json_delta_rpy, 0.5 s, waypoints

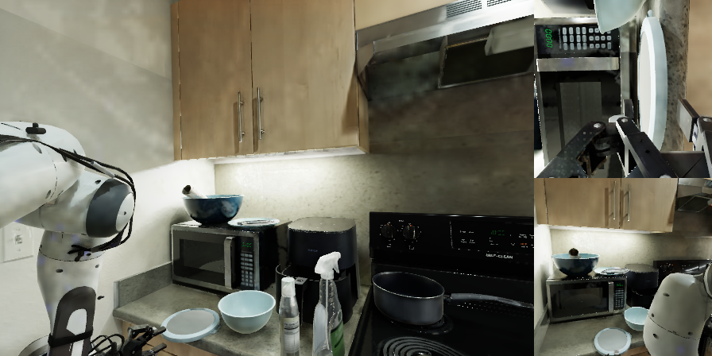R 590 288 14, 96 -28 0, 1 1 -100, 45. Camera 2 -309 472, 92 39 1, 39 -92 -2

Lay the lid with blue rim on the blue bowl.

{"arm": {"position": {"x": 7.7, "y": 4.2, "z": -6.5}, "rotation": {"roll": -0.5, "pitch": 0.7, "yaw": 1.4}, "grip": 0.05}}
